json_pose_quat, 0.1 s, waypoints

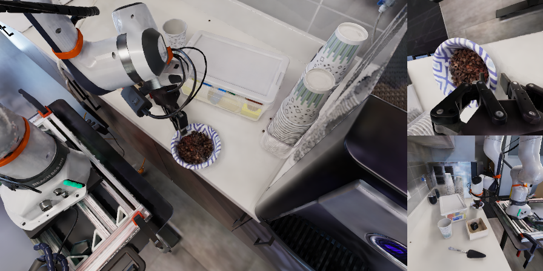R 316 -129 42, -10 -42 -90, 16 89 -43, 33. Camera 128 -406 636, 33 32 -89, 68 -73 -1
{"arm": {"position": [0.316, -0.129, 0.042], "rotation": [0.030, -0.091, -0.971, 0.219], "gripper": 0.033}}

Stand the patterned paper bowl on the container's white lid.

{"arm": {"position": [0.323, -0.132, 0.033], "rotation": [0.022, -0.098, -0.970, 0.222], "gripper": 0.000}}
